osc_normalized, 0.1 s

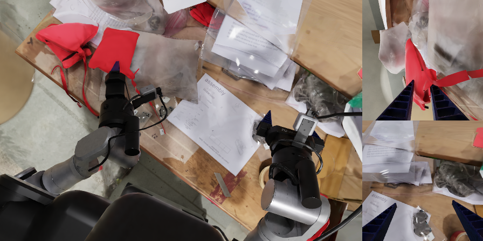R 438 -224 191, 80 12 -59, 14 -99 -1, 103. L 386 283 147, 79 40 -46, -41 -21 -89, 30. Camera 198 -7 984, 14 6 -99, 41 -91 0

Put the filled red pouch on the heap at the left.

[0.000, 0.000, 0.000, 0.000, 0.000, 0.000, -1.00, 0.007, 0.107, 0.006, 0.002, -0.006, 0.076, 1.00]
